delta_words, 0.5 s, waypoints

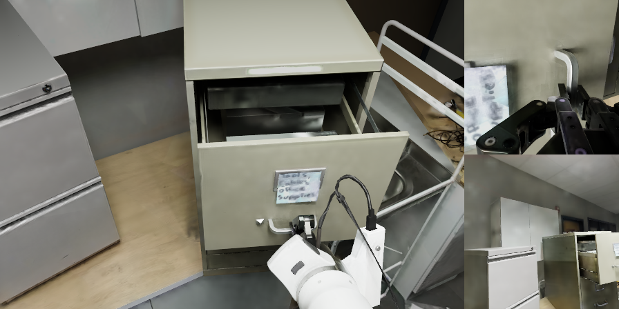R 125 664 458, -8 49 87, 3 87 -49, 12. Camera 1200, 0 71 71, 100 -1 0

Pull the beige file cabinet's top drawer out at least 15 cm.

R down 1 near 7 tipright 1 close 12
